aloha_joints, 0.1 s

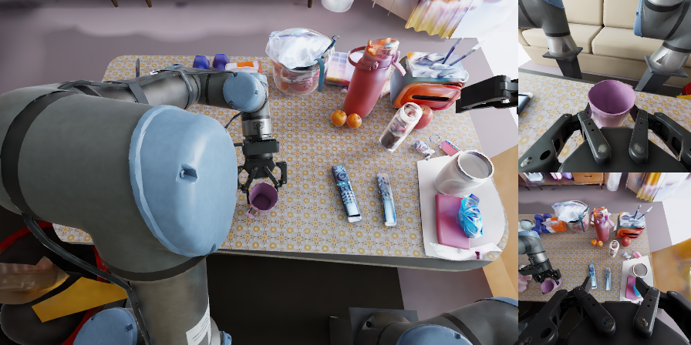R joints -72 -55 -113 -77 83 15, 374 -334 412, 44 1 -90, 0 -100 -1, 88. L joints -99 -118 -99 -107 76 165, 327 25 79, -81 -11 -57, -18 98 6, 71. Camera 78 5 757, 44 4 -90, 5 -100 -3
[-1.736, -2.067, -1.729, -1.861, 1.322, 2.875, 0.81, -1.260, -0.958, -1.967, -1.347, 1.444, 0.266, 1.00]

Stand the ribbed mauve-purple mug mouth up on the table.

[-1.727, -2.101, -1.706, -1.902, 1.310, 2.909, 0.35, -1.260, -0.958, -1.967, -1.347, 1.444, 0.266, 1.00]
